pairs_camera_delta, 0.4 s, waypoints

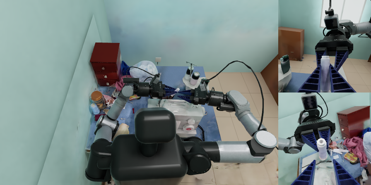R 243 10 954, -96 -17 23, 29 -63 72, 35. L 216 -10 940, 100 1 -8, -6 74 -67, 17. Camera 1179, -1 -55 -83

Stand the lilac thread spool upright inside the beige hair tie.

R: position x=-36 y=-5 z=+7 rotation rx=+1.0 ry=+0.5 rz=-1.0 grip=-1 | L: position x=+0 y=+0 z=+0 rotation rx=+0.0 ry=+0.1 rz=+0.1 grip=-17
